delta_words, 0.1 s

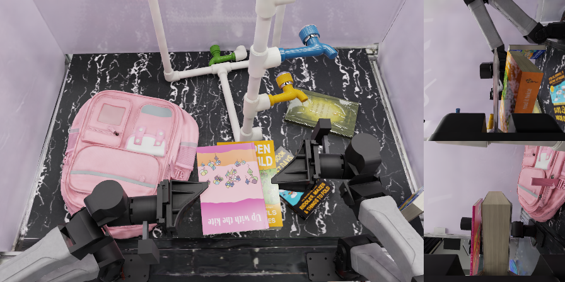R 122 710 308, -100 1 5, 1 100 7, 26. L -38 673 288, 100 1 7, -1 100 -1, 3. Camera 953, -2 86 51, 100 3 0

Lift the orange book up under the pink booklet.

R left 9 down 6 near 9 tipnear 5 ccw 4 tipleft 1 close 26 L right 0 tipaway 0 close 3
